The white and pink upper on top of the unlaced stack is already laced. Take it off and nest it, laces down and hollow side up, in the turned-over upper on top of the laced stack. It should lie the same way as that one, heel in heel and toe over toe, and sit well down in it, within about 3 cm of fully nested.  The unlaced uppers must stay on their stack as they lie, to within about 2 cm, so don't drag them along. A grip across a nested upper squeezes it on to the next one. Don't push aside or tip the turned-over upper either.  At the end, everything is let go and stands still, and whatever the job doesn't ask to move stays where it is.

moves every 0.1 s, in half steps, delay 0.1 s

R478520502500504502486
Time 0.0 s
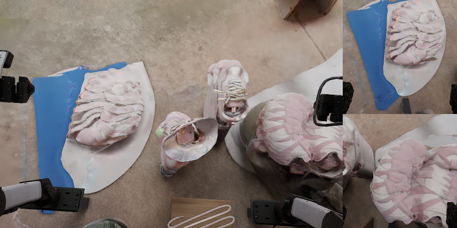C570 R611665316505588546600498494094 L392667332506588546599498490094

R456540505503508504486
R438554508505512505493
R461524508511514502500
R468514515516520501486
R465520517516522501486
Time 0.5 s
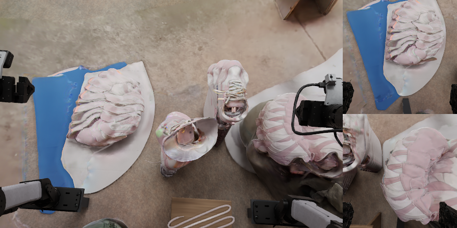C570 R601675316501591542600502494078 L392667332506588546599498490094

R450540514513522502492
R466522515513520502500
R471520518515522501485
R465522519517524503486
R450538516515522503493
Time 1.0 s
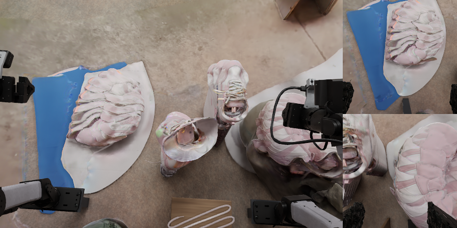C570 R591684317502590543599503487057 L392667332506588546599498490094

R466522515515520503500
R469518520517524503485
R464522524519524504485
R447538521515522503492
R465526517513520504500
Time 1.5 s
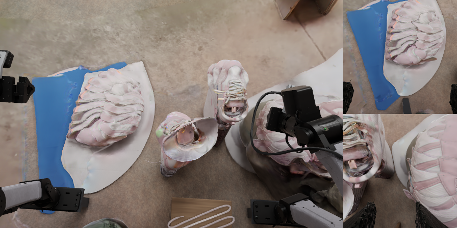C570 R580693318503589545598506481039 L392667332506588546599498490094

R469530527513522504486
R467540529513522504486
R458552527511520502493
R468540525511518502500
R486530533513516502500
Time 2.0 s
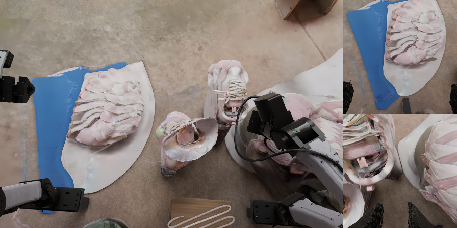C570 R571703319504589546596509475026 L392667332506588546599498490094

R499524537512514500500
R503528536510510498500
R506528531508508498500
R507522527508506498500
R507516525508506498500
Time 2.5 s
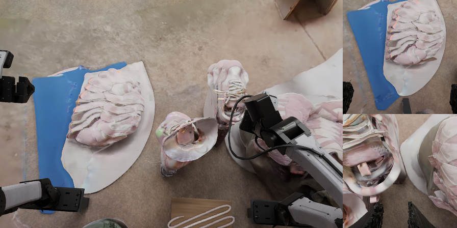C570 R569710323505588548595511471026 L392667332506588546599498490094

R507514525505506497500
R509514523505506497500
R510516520505506497500
R512516518505504497500
R511512514504504497500
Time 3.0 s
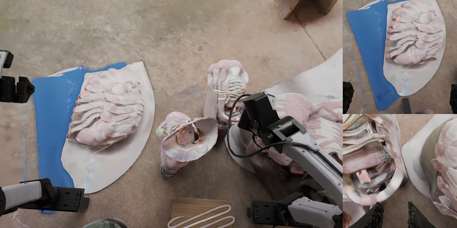C570 R568712326505587549595512470026 L392667332506588546599498490094

R511506512503504495500
R508502511
R508502509
R508502509
R508500509
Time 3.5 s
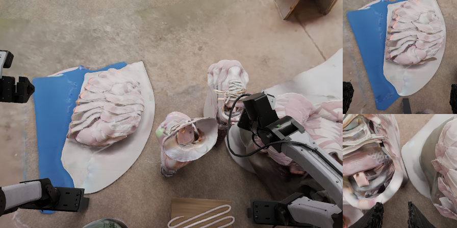C570 R569713326505587549595512470026 L392667332506588546599498490094

R509500506
R509498504
R507500503
R504500501
hold
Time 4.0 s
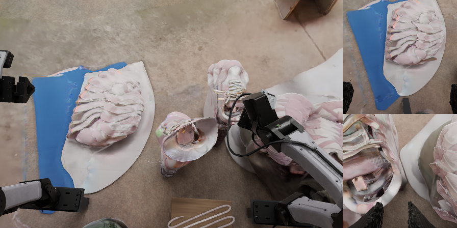C570 R569713327507586550594511469026 L392667332506588546599498490094

hold
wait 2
R501520514
R501534526500502498500
R501532526
R497526523
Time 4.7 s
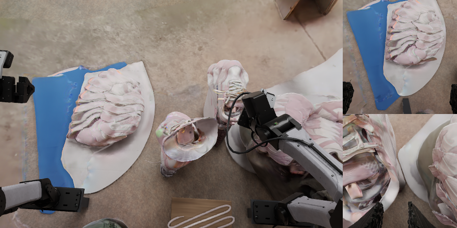C570 R570717329509587549594509467026 L392667332506588546599498490094

R497518523
R498520521
R500524518
R496514513
R495510513
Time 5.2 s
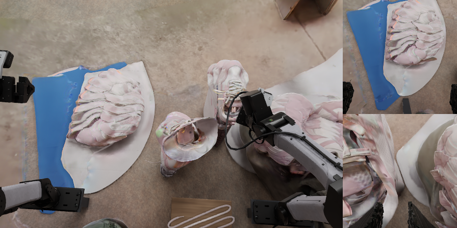C570 R571722333510586550594508467026 L392667332506588546599498490094

R494510511
R496514509
R496516509
R494516509
R494516509
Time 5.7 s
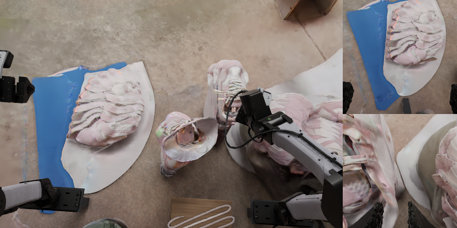C570 R571724335510586550594508467026 L392667332506588546599498490094

R493512507
R493506504
R492502502
R492502500
R492502500
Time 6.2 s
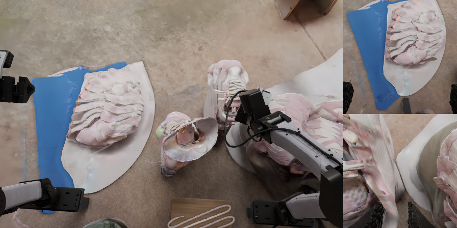C570 R571725336510585551594509467026 L392667332506588546599498490094

R492502500
R493502497
R493502497
R493502497
R496502499
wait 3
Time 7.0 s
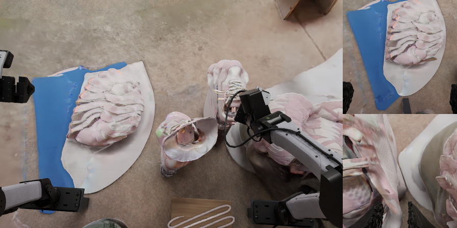C570 R571726336508586550594510468026 L392667332506588546599498490094

hold
hold
R500500500500500498474
R500500500500500498474
R502500500500500500490
R502500500500500500490
